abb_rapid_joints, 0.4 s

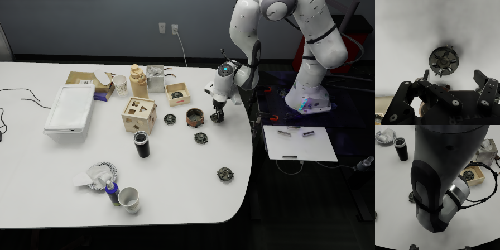R joints 5 38 -10 -140 -56 180 43, 412 12 65, 3 -9 -100, -16 98 -9, 88. Camera 533 977 1140, 3 -64 -77, -100 -4 0
MoveAbsJ [4.9,38.1,-10.0,-140.0,-56.5,179.9,43.0], vmax, fine, tool0;
g_MoveTo 87.6;

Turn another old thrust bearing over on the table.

MoveAbsJ [27.9,37.2,-8.5,-131.7,-61.3,150.2,32.0], vmax, fine, tool0;
g_MoveTo 87.4;
